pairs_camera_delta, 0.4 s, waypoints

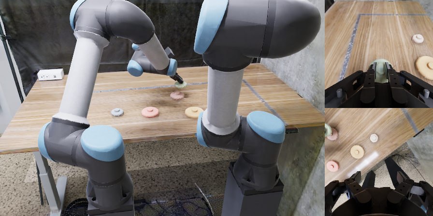R 269 -191 1095, 0 87 49, 86 25 -44, 85. L 90 -150 1436, 70 56 45, 15 50 -85, 20. Camera 713, -1 -86 -51

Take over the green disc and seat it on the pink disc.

R: position x=-25 y=-12 z=+73 rotation rx=+1.1 ry=-28.7 rz=-5.8 | L: grip=-20
